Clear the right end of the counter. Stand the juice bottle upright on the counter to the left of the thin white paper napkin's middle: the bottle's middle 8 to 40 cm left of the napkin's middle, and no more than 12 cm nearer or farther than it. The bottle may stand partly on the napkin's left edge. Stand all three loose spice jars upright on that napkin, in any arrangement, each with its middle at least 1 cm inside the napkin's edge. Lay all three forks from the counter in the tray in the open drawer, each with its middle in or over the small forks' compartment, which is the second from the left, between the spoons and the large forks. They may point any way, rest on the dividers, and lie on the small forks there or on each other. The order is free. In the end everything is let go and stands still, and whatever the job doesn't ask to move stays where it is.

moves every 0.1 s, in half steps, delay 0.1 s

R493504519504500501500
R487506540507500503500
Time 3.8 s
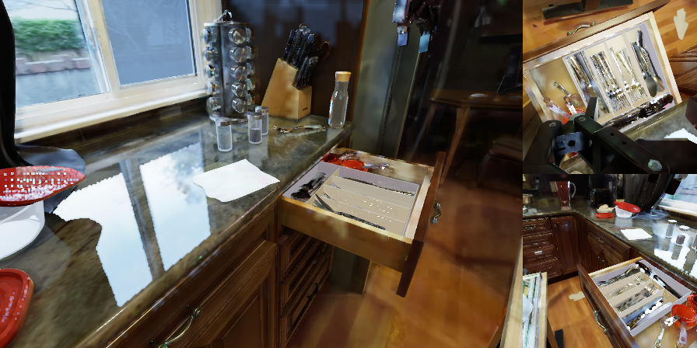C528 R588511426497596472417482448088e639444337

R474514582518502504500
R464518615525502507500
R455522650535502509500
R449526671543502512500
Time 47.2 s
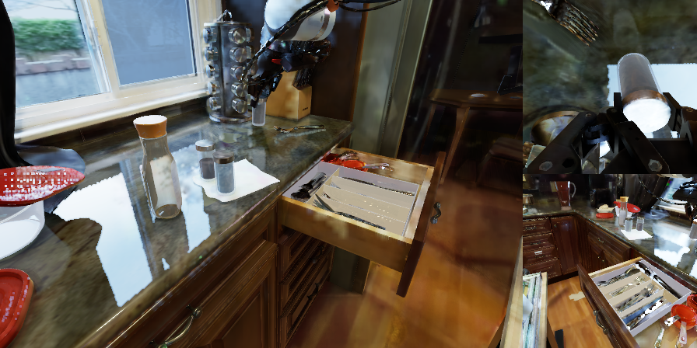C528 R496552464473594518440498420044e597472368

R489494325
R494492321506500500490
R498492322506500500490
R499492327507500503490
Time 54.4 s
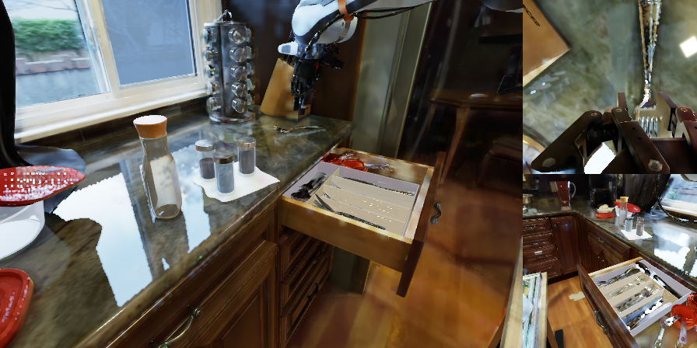C528 R531562483494599509531510406036e603478379

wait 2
R504518495499498497500
R507538492497496497500
R512564490495494496500
R517586489494492493500
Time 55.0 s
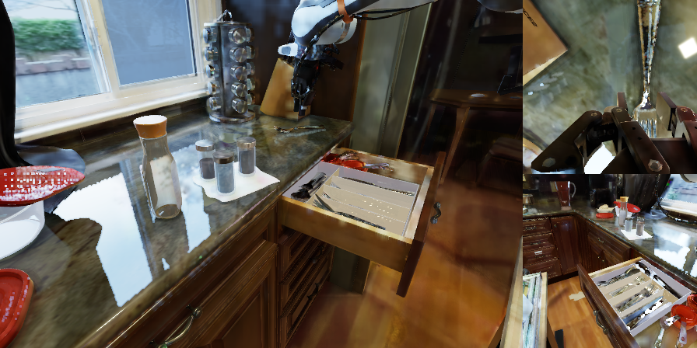C528 R532564483494600508532509406036e603478379

R519588490494492493500
R515580493495492496500
R509554499
R505530504
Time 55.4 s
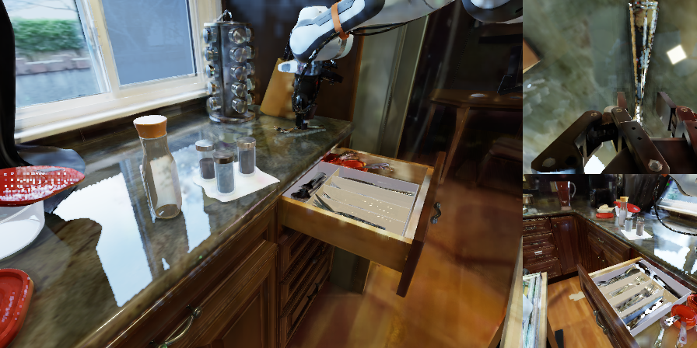C528 R534575480498600502536503407036e602482381

R502512507503498503464
R502508507503500503464
R502508507503500503467
R502508505503500503476
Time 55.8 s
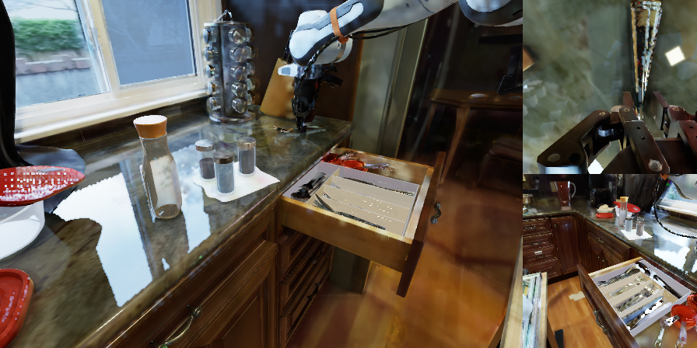C528 R534577480498600503537503407020e601483382

R502508501501500503485
R501508496502500501493
R503494493500500500493
R504480491498500499493
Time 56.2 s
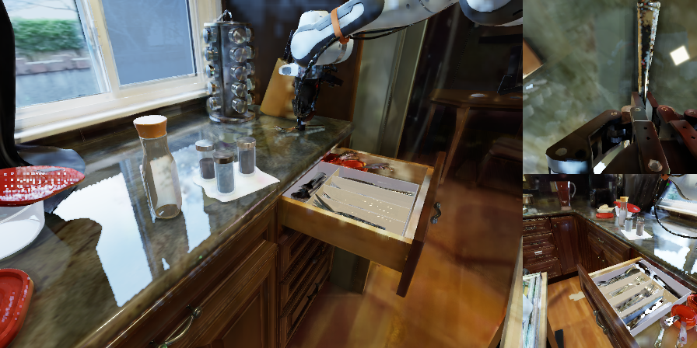C528 R534577482497600504537505407007e602482382

R507460486
R513440481
R522430470
R530424460
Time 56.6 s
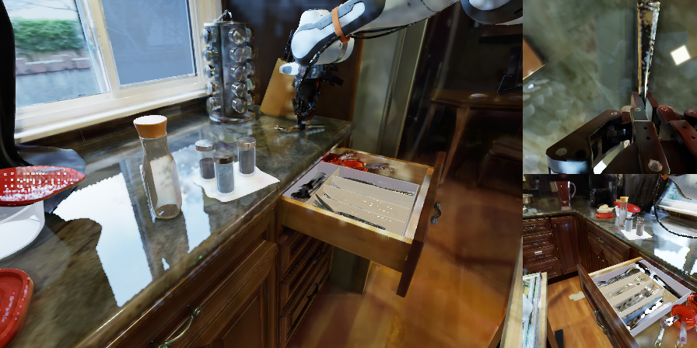C528 R534575482497600505536506407007e602481381

R527436461
R521450465
R517464472
R512474479
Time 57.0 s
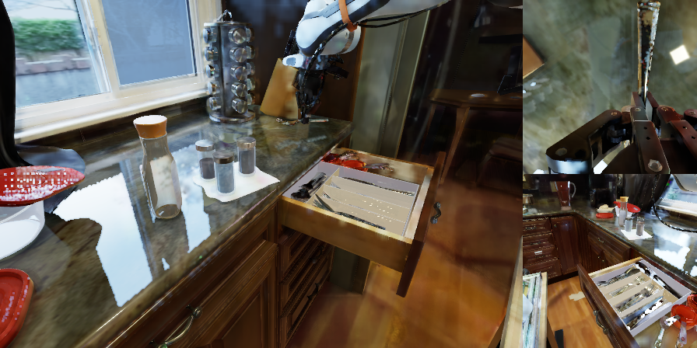C528 R537570480496600505536506407007e604476379

R509476482
R507476488
R505480493
R503486497
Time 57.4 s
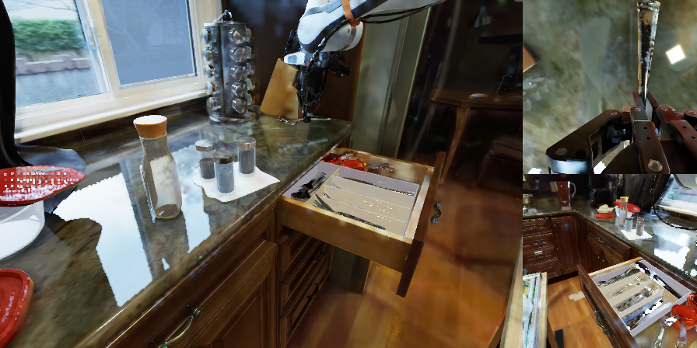C528 R538568477497600503537504407007e605474377

R502496501
R501504503
R500506504
R500506504
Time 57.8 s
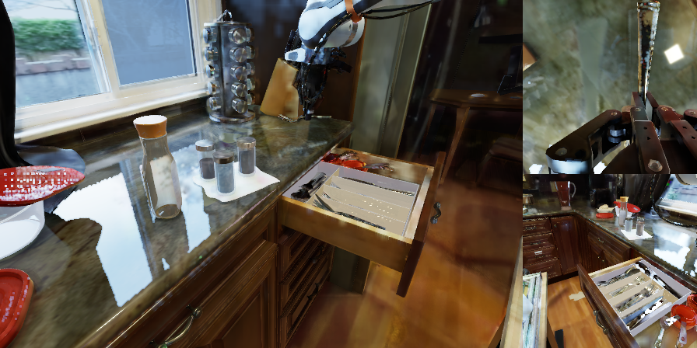C528 R538566477497600503537504407007e606473377

R498504506
R498502506
R498502506
R498502506
